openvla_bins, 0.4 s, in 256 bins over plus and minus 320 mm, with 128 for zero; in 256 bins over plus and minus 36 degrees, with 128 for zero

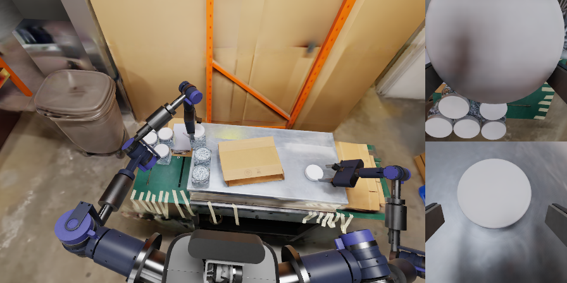R 589 167 1237, -48 13 87, 61 -67 43, 90. L -109 -58 1293, 4 59 81, 5 81 -59, 89. Camera 1360, 2 -53 -85

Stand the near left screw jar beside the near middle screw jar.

128 128 128 128 128 128 255 141 123 129 138 135 161 138
